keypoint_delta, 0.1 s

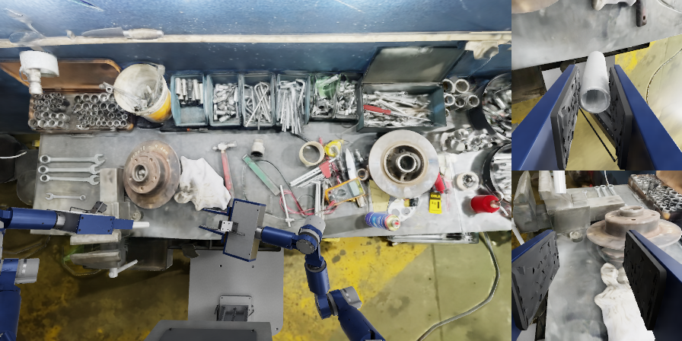R -147 799 -58, -89 42 18, 19 0 98, 42. L -378 779 -71, 46 88 -13, 88 -47 -6, 18. Camera 1057, 0 99 11, 100 0 0

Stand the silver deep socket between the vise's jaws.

R508495497501503505500503496 L473484461441531509469506505
